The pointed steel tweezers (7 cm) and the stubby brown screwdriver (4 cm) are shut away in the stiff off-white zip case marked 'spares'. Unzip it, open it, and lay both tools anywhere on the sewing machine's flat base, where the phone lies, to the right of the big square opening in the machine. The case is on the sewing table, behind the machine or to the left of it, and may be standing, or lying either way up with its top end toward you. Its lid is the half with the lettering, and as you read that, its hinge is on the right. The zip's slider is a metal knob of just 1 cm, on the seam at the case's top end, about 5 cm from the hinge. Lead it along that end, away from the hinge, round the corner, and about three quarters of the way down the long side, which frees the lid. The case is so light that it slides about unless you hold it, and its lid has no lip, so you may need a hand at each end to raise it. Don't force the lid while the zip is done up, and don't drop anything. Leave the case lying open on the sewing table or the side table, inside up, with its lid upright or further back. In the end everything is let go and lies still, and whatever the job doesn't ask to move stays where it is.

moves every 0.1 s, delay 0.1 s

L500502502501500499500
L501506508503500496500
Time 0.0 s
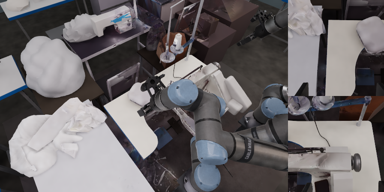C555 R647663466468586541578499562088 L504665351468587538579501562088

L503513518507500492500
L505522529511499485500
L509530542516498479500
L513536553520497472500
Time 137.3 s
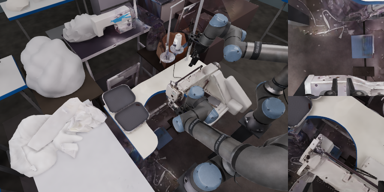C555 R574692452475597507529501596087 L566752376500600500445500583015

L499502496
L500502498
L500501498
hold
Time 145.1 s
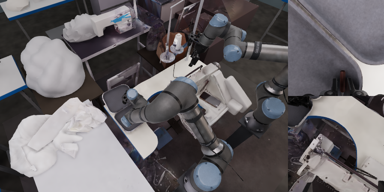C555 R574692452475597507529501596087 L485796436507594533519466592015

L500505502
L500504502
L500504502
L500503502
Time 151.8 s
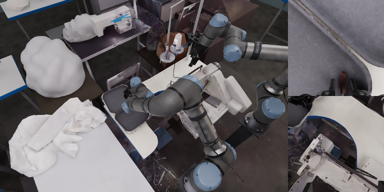C555 R574692452475597507529501596087 L484797434500600501520499598021

L500507498
L500507498
L500507498
L500507498
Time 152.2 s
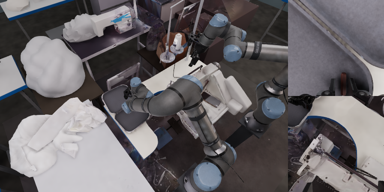C555 R574692452475597507529501596087 L484797434500600501520499598021

L500507498
L500506498
L500505499499500500480
L501504499499500500480
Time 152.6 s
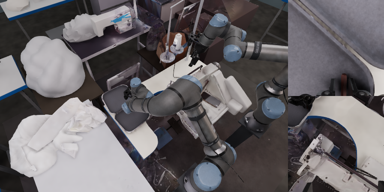C555 R574692452475597507529501596087 L484798434500600501520499598021

L500503499499500500480
L500502499
L501502499500500500487
L501501499500500500493
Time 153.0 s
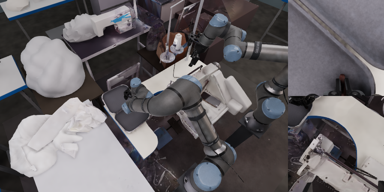C555 R574692452475597507529501596087 L484799433500600500520500598008

L501501499500500500493
L501501500500500500493
hold
hold
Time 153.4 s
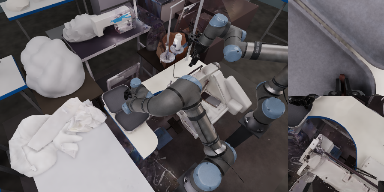C555 R574692452475597507529501596087 L484799433500600500520500598008

hold
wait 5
L499494499
L499488498
L499482497
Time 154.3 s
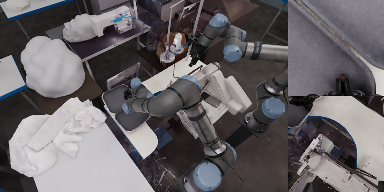C555 R574692452475597507529501596087 L484799433500600500520500598008

L498476497
L497473497
L497478498
L497477498
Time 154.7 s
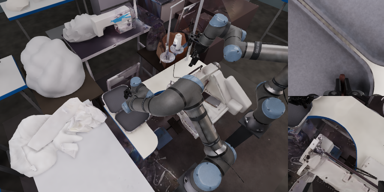C555 R574692452475597507529501596087 L484794432500600500520500598008

L497477498
L497475498
L497473497
L497472497
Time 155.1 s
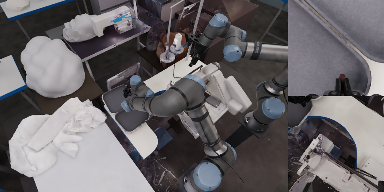C555 R574692452475597507529501596087 L484790432500600500520500598008

L497478497
L498483498
L498489499
L498493500
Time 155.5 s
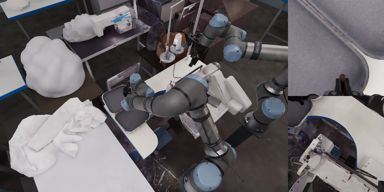C555 R574692452475597507529501596087 L484785431500600500520500598008

L498495500
L498496500
L498496500
L498497500
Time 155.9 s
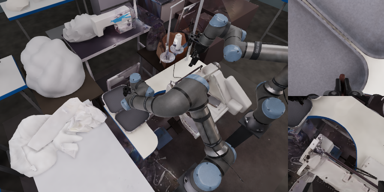C555 R574692452475597507529501596087 L484785431500600500520500598008

L499498500
hold
hold
hold
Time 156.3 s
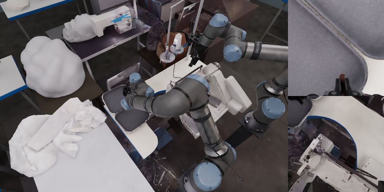C555 R574692452475597507529501596087 L484784431500600500520500598008

hold
L505498499
L517488495500497499493
L536473488500493499493
L560456479500488500493
L583443468500483500493
L604434454500479500493
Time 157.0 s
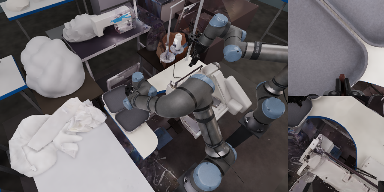C555 R574692452475597507529501596087 L493777428500600500513500599008

L585448460500483500493
L596448448500481500493
L604451436500479500493
L585463446500483500493
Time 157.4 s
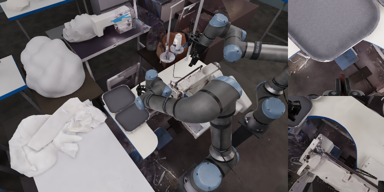C555 R574692452475597507529501596087 L516763417500600500497500600008

L594465434500481500493
L598471424500479500493
L578479437500483500493
L582484429500482500493
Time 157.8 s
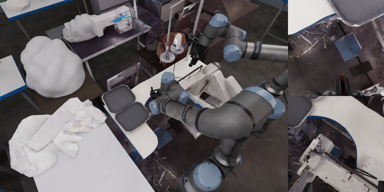C555 R574692452475597507529501596087 L539754401500600500481500598008

L579491426500482500493
L576496424499482500493
L568500429499484500493
L552503443499487500493
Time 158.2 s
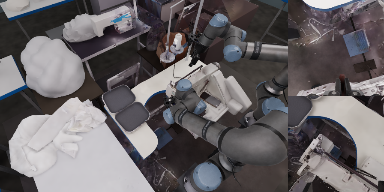C555 R574692452475597507529501596087 L557751384500600500467500594008

L534503462500492500493
L520503477500495500493
L510502488
L505501494
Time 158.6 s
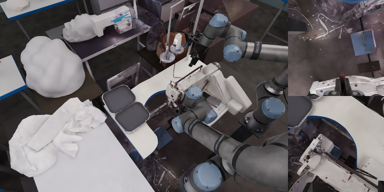C555 R574692452475597507529501596087 L565752375500600500460500592008

L503501498
L501500499
hold
hold
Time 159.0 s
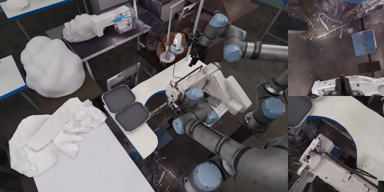C555 R574692452475597507529501596087 L566752375500600500460500592008

hold
L502500503
L507500512500499500493
L516501525500498500493
L527503541500496500493
L541506556500494500493
L558511568500492500493
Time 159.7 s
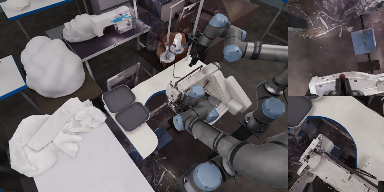C555 R574692452475597507529501596087 L570752381500600500458500591008

L576518576500491500493
L595526580500490500493
L578522562500492500493
L591529559500491500493
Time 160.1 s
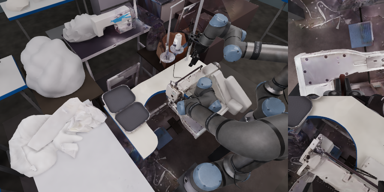C555 R574692452475597507529501596087 L588757399500600500451500587008

L603536553500491500493
L619544549500490500493
L598537537501492500493
L604541529501492500493
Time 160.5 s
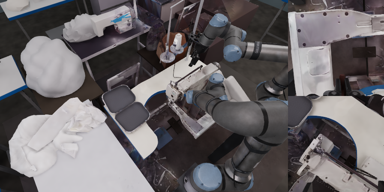C555 R574692452475597507529501596087 L612765412500600500445500583008

L603543521501493500493
L603545514500493500493
L594542509500494500493
L574534504500495500493
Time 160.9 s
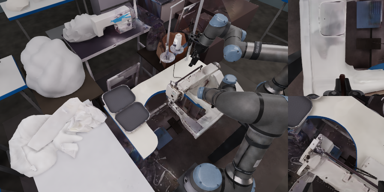C555 R574692452475597507529501596087 L636775417500600500440500580008

L550524502500497500493
L529514501
L515508501
L507504501
